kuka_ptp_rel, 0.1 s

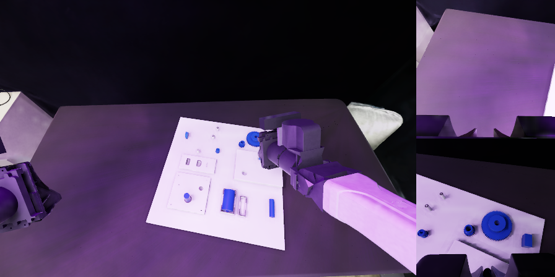R joints 7 101 58 1 -1 0, 439 -191 58, 74 11 -67, 14 -99 0, 10. L joints 13 74 65 -40 3 3, 319 313 182, 65 9 -75, 14 -99 0, 24. Camera 210 -1 554, 52 -5 -85, -9 -100 0

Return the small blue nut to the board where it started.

R: PTP_REL {A1 0.01, A2 0.22, A3 -0.41, A4 0.56, A5 0.00, A6 0.00}
R: GRIP(0.0)
L: GRIP(24.5)
